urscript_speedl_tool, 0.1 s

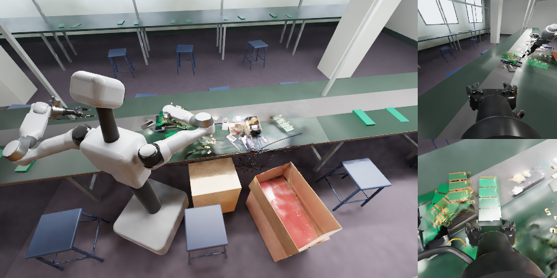R -225 1098 1061, 15 92 35, 92 0 -40, 88. L -909 928 1062, 62 57 54, 65 1 -76, 88. Camera 1115, 0 76 65, 100 0 0

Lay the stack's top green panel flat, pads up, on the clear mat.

speedl(in_tool([0.000, 0.000, 0.000, 0.02, 0.00, -0.06]), a=5) # right
rq_move(55) # right
speedl(in_tool([0.000, 0.000, 0.000, 0.00, 0.00, 0.00]), a=5) # left
rq_move(0) # left
